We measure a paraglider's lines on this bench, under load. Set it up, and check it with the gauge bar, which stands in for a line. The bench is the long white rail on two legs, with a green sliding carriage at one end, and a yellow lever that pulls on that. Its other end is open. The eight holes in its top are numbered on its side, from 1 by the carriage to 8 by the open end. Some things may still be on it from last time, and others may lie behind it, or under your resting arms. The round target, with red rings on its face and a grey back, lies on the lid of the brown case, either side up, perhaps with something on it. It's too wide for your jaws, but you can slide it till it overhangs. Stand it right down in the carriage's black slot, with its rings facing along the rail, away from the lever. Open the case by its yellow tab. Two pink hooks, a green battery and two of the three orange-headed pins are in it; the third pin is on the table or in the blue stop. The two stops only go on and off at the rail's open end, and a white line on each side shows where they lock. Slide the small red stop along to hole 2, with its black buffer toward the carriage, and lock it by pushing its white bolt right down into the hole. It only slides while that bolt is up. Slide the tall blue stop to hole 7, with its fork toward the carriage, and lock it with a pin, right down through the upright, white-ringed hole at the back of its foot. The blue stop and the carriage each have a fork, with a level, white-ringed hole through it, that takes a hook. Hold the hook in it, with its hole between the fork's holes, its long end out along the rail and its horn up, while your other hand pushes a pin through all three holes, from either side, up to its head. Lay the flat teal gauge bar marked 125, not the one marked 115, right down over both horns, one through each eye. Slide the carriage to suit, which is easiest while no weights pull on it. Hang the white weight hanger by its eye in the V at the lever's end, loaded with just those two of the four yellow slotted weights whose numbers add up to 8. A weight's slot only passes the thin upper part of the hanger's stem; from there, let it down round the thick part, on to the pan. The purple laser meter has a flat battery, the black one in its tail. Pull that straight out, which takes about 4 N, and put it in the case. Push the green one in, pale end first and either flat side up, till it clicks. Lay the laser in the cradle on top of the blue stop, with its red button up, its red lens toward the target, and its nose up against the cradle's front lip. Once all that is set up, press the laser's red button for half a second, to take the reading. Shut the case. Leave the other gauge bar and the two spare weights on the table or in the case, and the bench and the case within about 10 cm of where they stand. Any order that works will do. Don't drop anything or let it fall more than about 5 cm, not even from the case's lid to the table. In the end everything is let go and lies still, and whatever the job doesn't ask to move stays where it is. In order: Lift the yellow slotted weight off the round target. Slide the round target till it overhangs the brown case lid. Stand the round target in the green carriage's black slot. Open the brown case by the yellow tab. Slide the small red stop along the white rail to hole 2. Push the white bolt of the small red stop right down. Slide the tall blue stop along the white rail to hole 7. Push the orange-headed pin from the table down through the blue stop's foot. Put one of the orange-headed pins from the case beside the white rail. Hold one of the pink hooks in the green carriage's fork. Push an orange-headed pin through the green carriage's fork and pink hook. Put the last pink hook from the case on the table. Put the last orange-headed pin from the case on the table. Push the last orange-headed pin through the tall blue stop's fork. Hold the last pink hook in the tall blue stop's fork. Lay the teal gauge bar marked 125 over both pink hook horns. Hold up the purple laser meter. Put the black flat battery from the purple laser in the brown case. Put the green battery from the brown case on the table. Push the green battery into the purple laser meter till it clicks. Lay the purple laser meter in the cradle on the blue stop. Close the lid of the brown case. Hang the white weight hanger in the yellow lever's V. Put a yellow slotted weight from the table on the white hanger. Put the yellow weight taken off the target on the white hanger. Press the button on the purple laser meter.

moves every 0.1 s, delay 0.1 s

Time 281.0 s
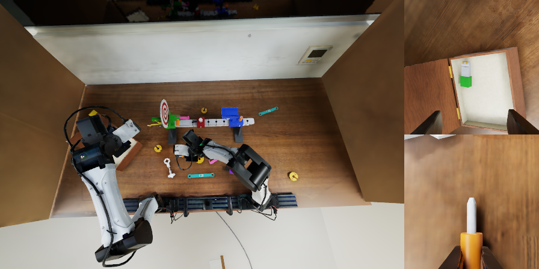C570 R470729300448586497497502600013 L412659305480585549563549440044

R514475500497506505490 L538523494499505492500
R523459501495512511490 L555529490500507488500
R533450501491519519490 L564532487500507485495
R532441505490524528490 L566532487500507484495
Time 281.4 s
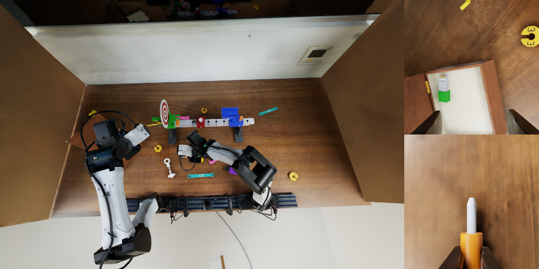C570 R477727299448585499505504600013 L423668303489587547562543435043

R533442501487526532490 L567534488500506483494
R534448495484525532490 L567535487499505482500
R534451493482524532490 L566535485498505481500
R535451494482523532490 L566535484498504481500
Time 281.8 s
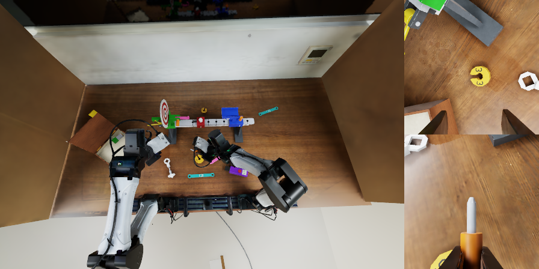C570 R491713303426565517536517592013 L447682300509588547561532427036

R534451495481522532490 L566534484497504481495
R534452495480521533490 L565535482496504481495
R533455497479520533490 L564535482495504482495
R532457497477519532490 L563536480494504482500
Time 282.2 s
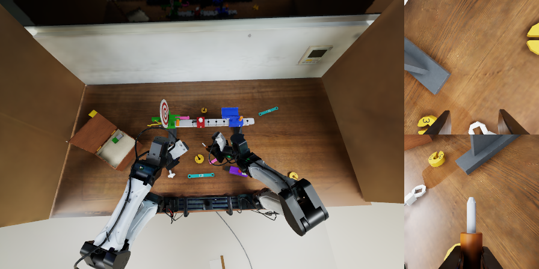C570 R503702305417546532552539576013 L466692297526585546559524423031

R530459499474516532490 L563537480493505483500
R529460501474515532490 L562540479492505484500
R526463503471511531490 L561542478491505485500
R523466504470508531490 L559542478491505486500
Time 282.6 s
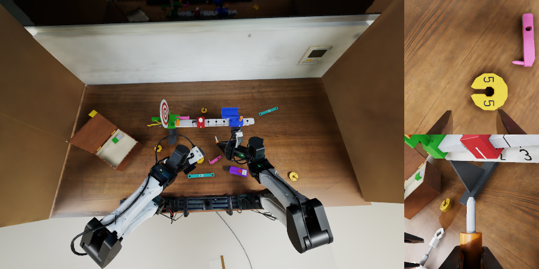C570 R516691309417529547551573546013 L491705293548577542555511417030

R520467507469506531490 L546540484491504491500
R518465510470505531490 L534537489492502495500
R515467517472503528490 L521527494494501498500
R513465525477502526490 L514521495496501499500
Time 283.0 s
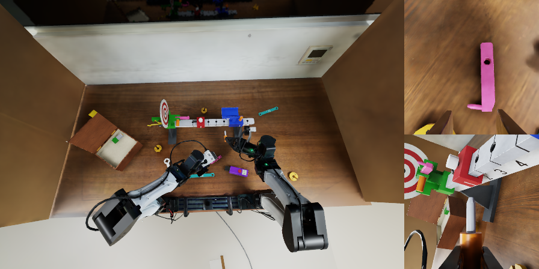C570 R525686315417520552530594513013 L504717292555575537554502416030

R506470523486499518490 L508511495
R500477517493496511490 L504507494
R497480508499495506490 L502504493
R498480503503495504490 L502503494
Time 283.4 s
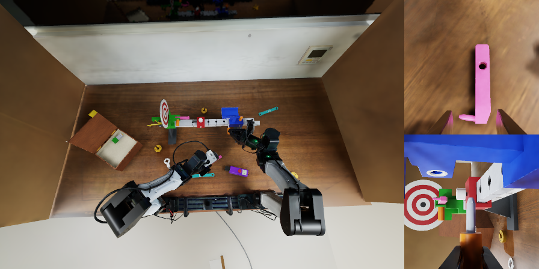C570 R527684322416517552517598496013 L506719292556575536554500416030

R498479500505496503490 L502503494
R499480500506496502490 L502503494
R499481499506496501490 L502503494
R499481499506496501490 L501502496
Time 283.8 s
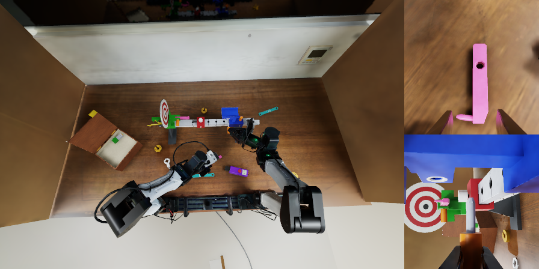C570 R527683322416516552516599496013 L506719291556575536554500416030

R499484499505496501490 L501501498
R499488498504497501490
R499492498503498500490
R500495499
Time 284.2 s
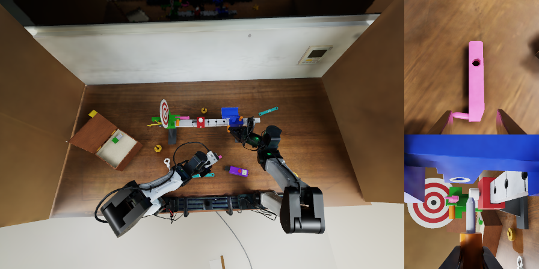C570 R526679322414513549514599500013 L506719291556575535553500415030

R500497500
hold
hold
hold
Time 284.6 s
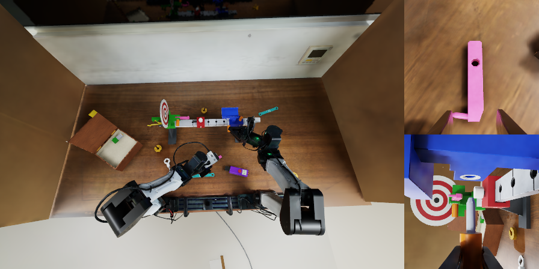C570 R526678322414512549515599501013 L506719291556575535553500415030

L505507503
L508514505
L508517505
L507514505
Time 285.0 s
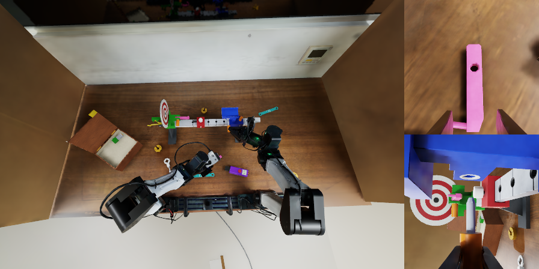C570 R526679322414512549515599501013 L508724291556576534552500415030

L507509506
L507506507
L506501507
L508499507
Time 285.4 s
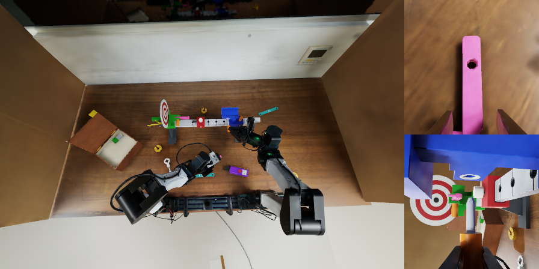C570 R526678322414512549515599501013 L509728292555577533552499415029

L509499509
L510500510
L510500511
L508500509
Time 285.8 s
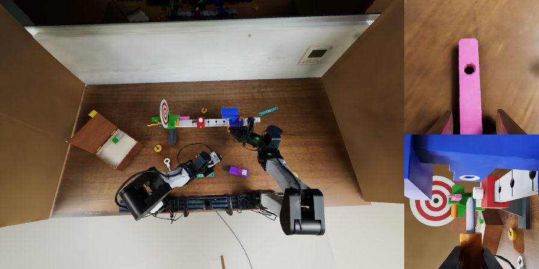C570 R526679322414512549515599501013 L511729293556576533552499415029

L505500507
L503500506
L502500505
L502500505
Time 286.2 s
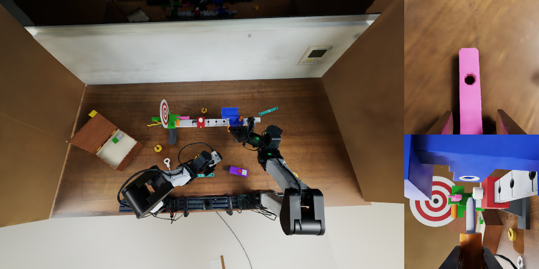C570 R526679322414512549515599501013 L511729293557575534552499415029

L502500505
L501500504
L500500503
L500500503
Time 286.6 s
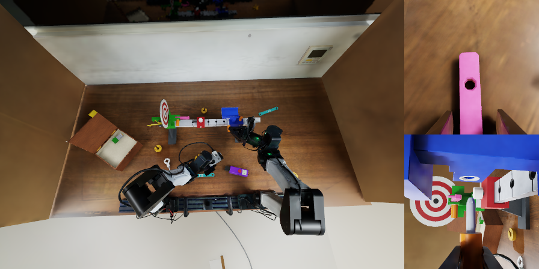C570 R526679322414512549515599501013 L512729294557575534552499415029

L500499503
L500499502
hold
hold
L499499501500499501477
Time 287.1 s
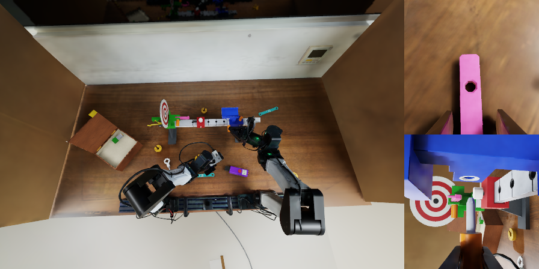C570 R526679322414512549515599501013 L512729294557575534552499415029

L499500501500500501477
L498500502500499500491
L498500501500499500493
L499500501500500500493
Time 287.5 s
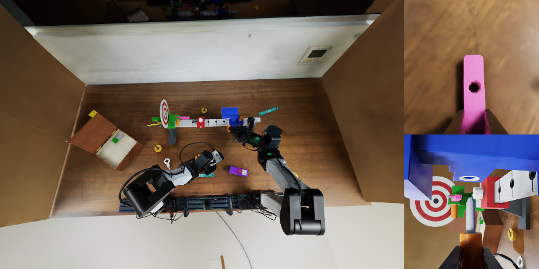C570 R526679322414512549515599501013 L513729294556576533552499415014

L499500501500500500493
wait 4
L499494500
L499487500
L494468508508502501490
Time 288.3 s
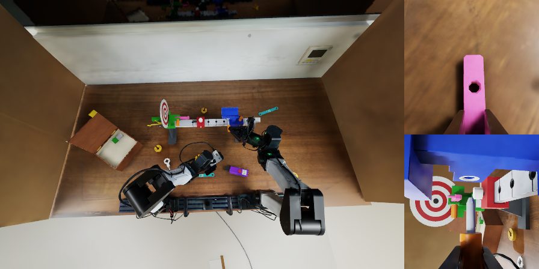C570 R526679322414512549515599501013 L512729293555577533552499415014

L491449518516504501490
L489433533529509501490
L487426543538513501490
L484429544542515505490
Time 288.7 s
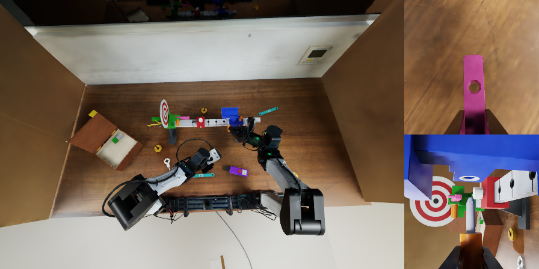C570 R526679322414512549515599501013 L507715300555571544548516414014

L482433542543516508490
L485437539544517510490
L486440538544516511490
L491446534543516513490
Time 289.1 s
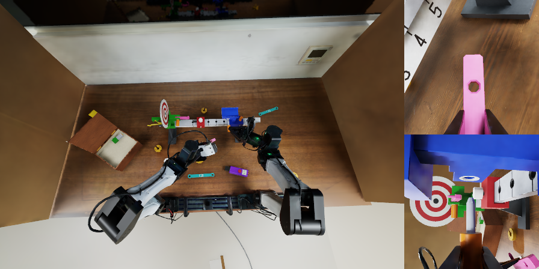C570 R526679322414512549515599501013 L501699313556554562538550422014

L495451531543516514490
L501458528542514516490
L504470527540512518490
L508481526539510519490
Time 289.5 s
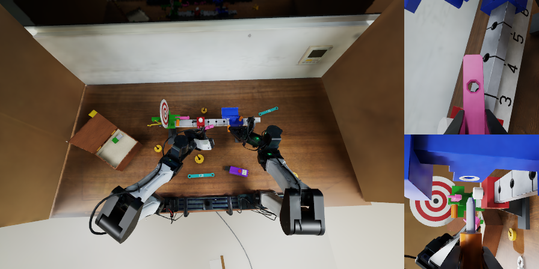C570 R526679322414512549515599501013 L499683327559526577522586454013

L509483527539508519490
L519486523535506518490
L527486521532506517490
L529487512522505511490
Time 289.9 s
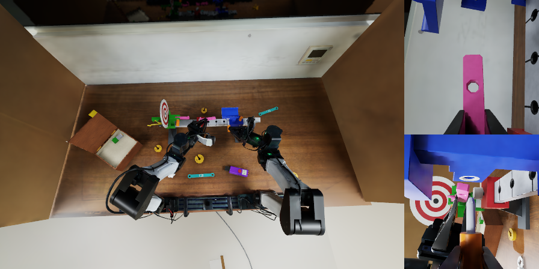C570 R526679322414512549515599501013 L502680337560505580506599489013

L527490504513504507490
L519490498508503503490
L511488499506502501490
L506489500504501500490
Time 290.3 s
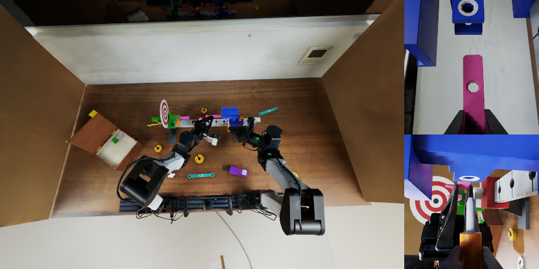C570 R526679322414512549515599501013 L508679338562503578499600498013

L506489500504501499490
L506490500503501499490
L506491499503502499490
L504493499502501499490
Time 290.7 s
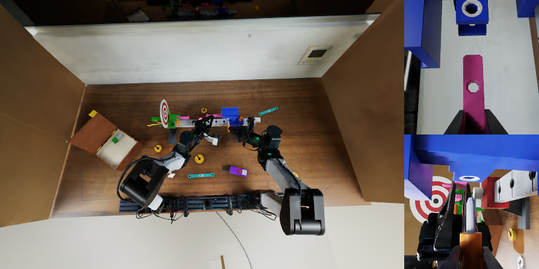C570 R526679322414512549515599501013 L508678338562502578498600499013

L503495499
L502496499
L501497500
L500498500
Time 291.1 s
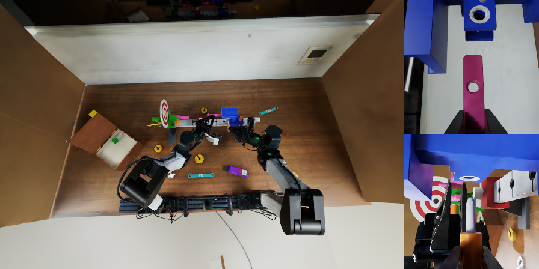C570 R526679322414512549515599501013 L509677338563501578499600500013

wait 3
R500500503 L501500499
R500499505499500500490 L503502499500501500490
R499499506 L505504498
R499499507 L506506498499502500490
R499501508 L507509498
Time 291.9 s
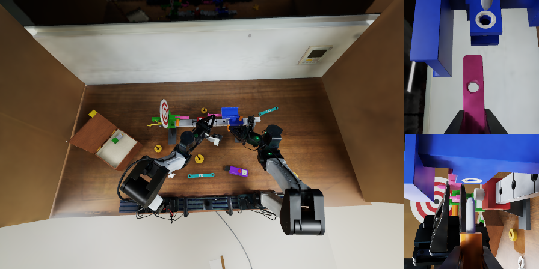C570 R526678323414512549515599501013 L510677337564499577500600501013

R500502507 L506509499
R500502506 L507508499
R500502505 L508506500
R500502505 L508504501
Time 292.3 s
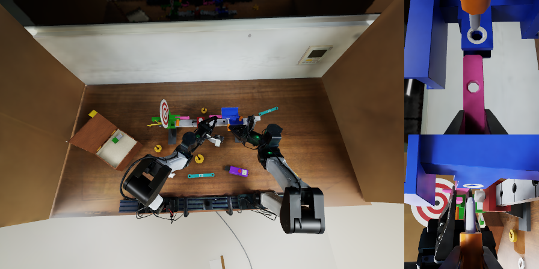C570 R526678323414513549515599501013 L513678336565499576500600501013

R500502505 L507504502
R500502505 L507505502
R500501503 L507506501
R500500502 L507507501
